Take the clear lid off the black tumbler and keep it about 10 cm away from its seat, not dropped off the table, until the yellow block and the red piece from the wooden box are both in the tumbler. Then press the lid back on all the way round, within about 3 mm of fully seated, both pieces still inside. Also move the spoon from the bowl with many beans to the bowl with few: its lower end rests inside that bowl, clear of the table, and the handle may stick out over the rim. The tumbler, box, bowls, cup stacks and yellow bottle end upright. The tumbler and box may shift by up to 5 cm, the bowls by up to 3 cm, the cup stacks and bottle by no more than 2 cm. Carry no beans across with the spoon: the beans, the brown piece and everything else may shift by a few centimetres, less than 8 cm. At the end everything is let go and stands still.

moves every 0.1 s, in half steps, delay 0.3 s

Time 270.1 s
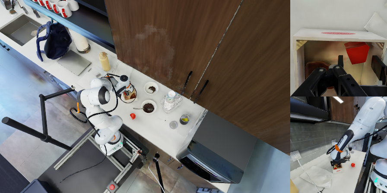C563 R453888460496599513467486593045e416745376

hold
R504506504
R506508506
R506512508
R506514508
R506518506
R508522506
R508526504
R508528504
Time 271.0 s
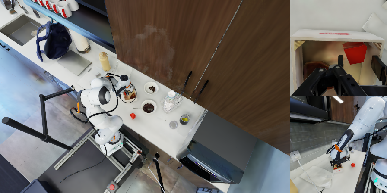C563 R452887460495599513467486593045e416745376

R510528504
R512528505
R512522505
R512518507
R512514507
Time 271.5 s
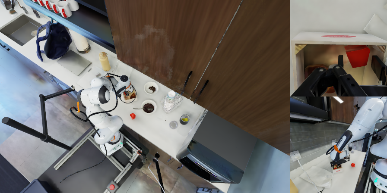C563 R452889460494599513469486594045e416745378

R510512506
R510512506
R510512506
R510512506
R510508504
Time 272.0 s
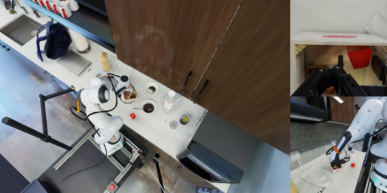C563 R452891460495599512469487594045e415746379

R506504504
R504500502
hold
hold
hold
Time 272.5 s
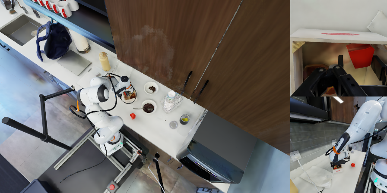C563 R453892461495599513467487594045e414748381

hold
hold
R496498500
R496498500
R496498500
R496498500
R496498500
R496498500
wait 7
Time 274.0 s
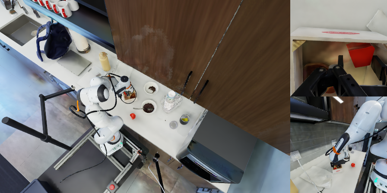C563 R454892461496599513467486593045e413748381

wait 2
R500502496500500500460
R500502496500500500460
R500502496500500500460
R502502496500500500467
R502502496500500500467
